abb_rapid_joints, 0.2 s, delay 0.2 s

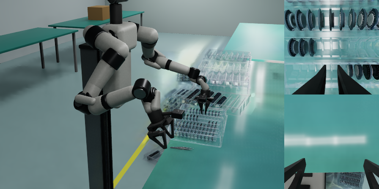R joints 21 36 33 -140 65 89 19, 411 -331 229, 46 1 -89, 1 -100 0, 89. L joints 16 55 8 -107 -27 0 -76, 412 349 81, 3 -25 -97, -100 -5 -2, 17. Torso joints 709. Base. Camera 745 -1402 830, -36 87 -34, 92 38 0
T_ROB_R: MoveAbsJ [20.9,36.3,32.5,-139.7,64.5,89.2,19.3], vmax, fine, tool0;
T_ROB_R: g_MoveTo 89.0;
T_ROB_L: MoveAbsJ [16.3,54.7,7.8,-107.4,-26.6,0.0,-76.1], vmax, fine, tool0;
T_ROB_L: g_MoveTo 17.3;
Set_torso [709.0];
Set_base [0.0,0.0,0.0];

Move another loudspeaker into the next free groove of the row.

T_ROB_R: g_MoveTo 89.6;
T_ROB_L: MoveAbsJ [9.2,49.3,2.1,-101.9,-30.9,0.5,-76.4], vmax, fine, tool0;
T_ROB_L: g_MoveTo 18.0;
